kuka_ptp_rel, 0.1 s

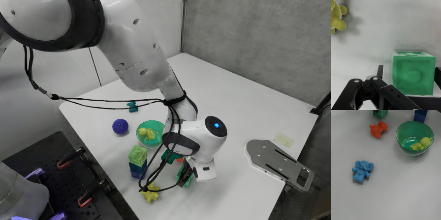R joints -10 47 -17 -114 37 147 22, 473 -249 41, -7 16 -98, 97 22 -3, 76. Camera 191 -414 706, 52 52 -68, 71 -70 1

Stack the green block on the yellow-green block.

PTP_REL {A1 0.01, A2 0.06, A3 -0.06, A4 0.17, A5 -0.20, A6 -0.31, A7 0.18}
GRIP(76.0)
